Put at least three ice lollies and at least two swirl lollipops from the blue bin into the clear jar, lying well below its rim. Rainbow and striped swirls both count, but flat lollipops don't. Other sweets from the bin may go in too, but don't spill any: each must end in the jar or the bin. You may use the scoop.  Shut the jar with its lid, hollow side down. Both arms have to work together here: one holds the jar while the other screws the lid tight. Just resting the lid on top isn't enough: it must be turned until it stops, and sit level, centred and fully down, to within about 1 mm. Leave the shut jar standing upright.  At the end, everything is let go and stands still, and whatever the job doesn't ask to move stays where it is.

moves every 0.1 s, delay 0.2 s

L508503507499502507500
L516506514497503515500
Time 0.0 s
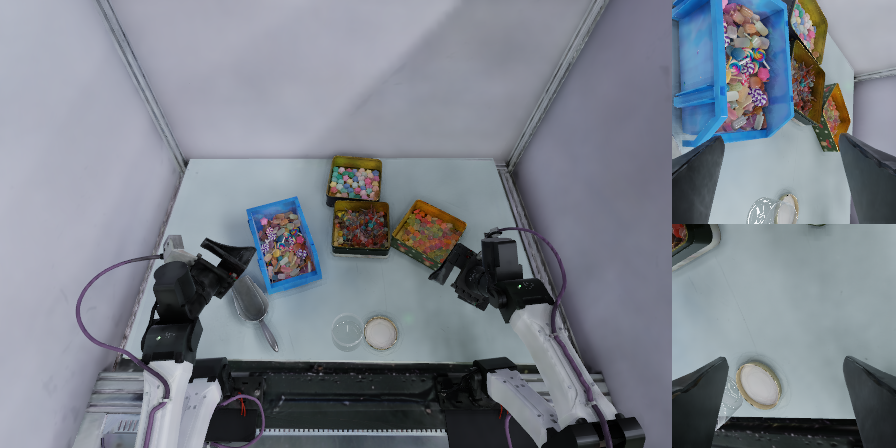C555 R571709349481578560582546467085 L452685354521532592557419515085

L522507521496505522500
L519500526499504526500
L512489531504501527500
L511484532507500527500
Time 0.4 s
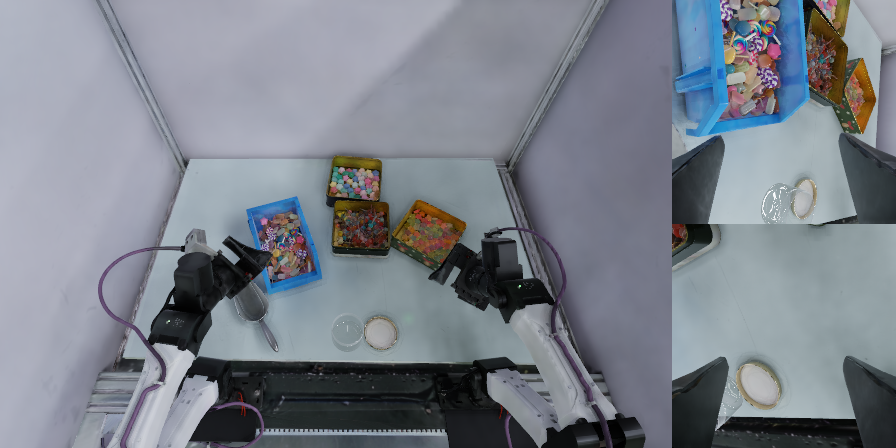C555 R571709349481578560582546467085 L461694356526547585571431516085

L513484532507501526500
L515483533507502526500
L514484534506502525500
L516485533505503525500
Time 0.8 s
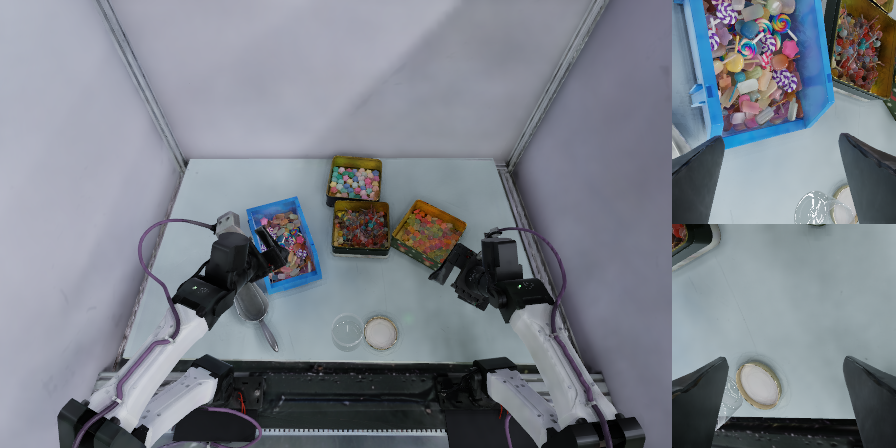C555 R571709349481578560582546467085 L466697363517556581588454513085

L515486531505503523500
L514486527505503521500
L510487522504502518500
L505485515504501513500
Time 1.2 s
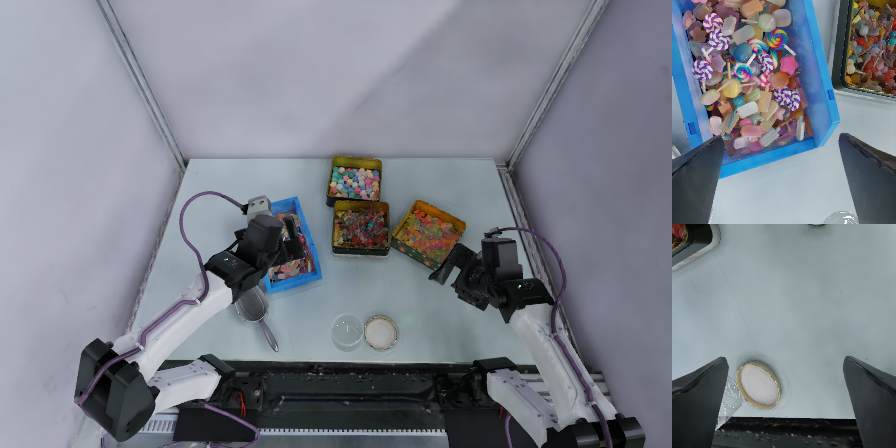C555 R571709349481578560582546467085 L472698370509559580596474508085

L503486512504500511500
L502487510503500509500
L504488511503501509500
L505489511502501509500
